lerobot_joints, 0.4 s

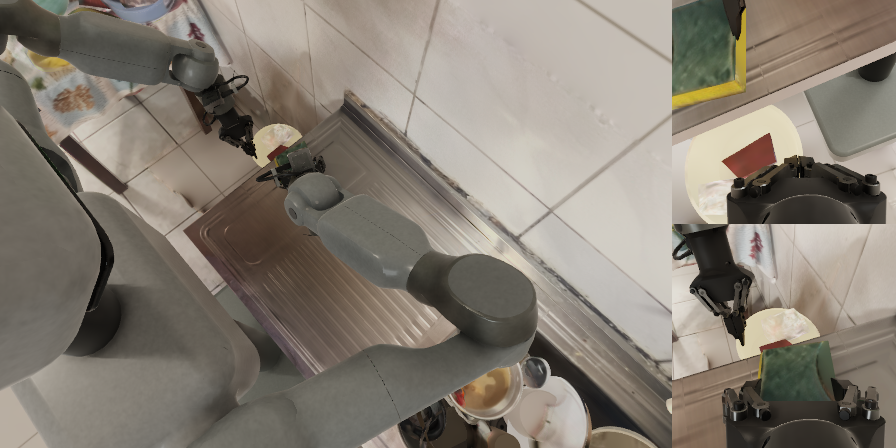R joints 27 73 -89 106 98 -20 23, 396 194 32, 25 59 -77, 94 -34 4, 76. L joints 148 14 -80 -97 -11 -14 41, 354 321 -47, 4 -44 -89, -93 30 -19, 4. Camera 160 -210 949, 21 24 -95, 74 -67 0
{"right_j1.pos": 27.4, "right_j2.pos": 73.2, "right_j3.pos": -89.0, "right_j4.pos": 106.0, "right_j5.pos": 97.8, "right_j6.pos": -19.9, "right_j7.pos": 23.4, "right_grip.pos": 86, "left_j1.pos": 148.5, "left_j2.pos": 14.0, "left_j3.pos": -79.7, "left_j4.pos": -97.0, "left_j5.pos": -10.7, "left_j6.pos": -13.7, "left_j7.pos": 41.4, "left_grip.pos": 4}

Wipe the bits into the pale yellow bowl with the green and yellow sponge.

{"right_j1.pos": 28.0, "right_j2.pos": 72.5, "right_j3.pos": -88.6, "right_j4.pos": 107.1, "right_j5.pos": 98.2, "right_j6.pos": -20.3, "right_j7.pos": 23.6, "right_grip.pos": 67, "left_j1.pos": 148.5, "left_j2.pos": 14.0, "left_j3.pos": -79.7, "left_j4.pos": -97.0, "left_j5.pos": -10.7, "left_j6.pos": -13.7, "left_j7.pos": 41.4, "left_grip.pos": 0}
